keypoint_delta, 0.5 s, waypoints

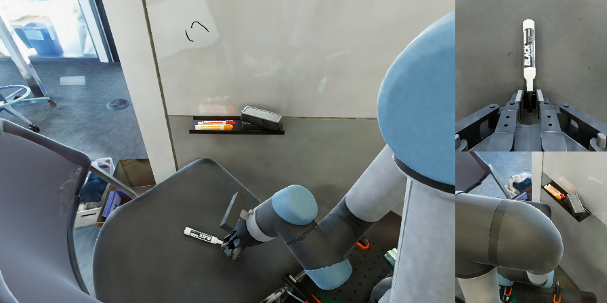R 3 657 342, -45 87 18, 35 -1 93, 17. Camera 648, 0 68 73, 100 0 0

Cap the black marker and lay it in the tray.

R495496503512504511501505481
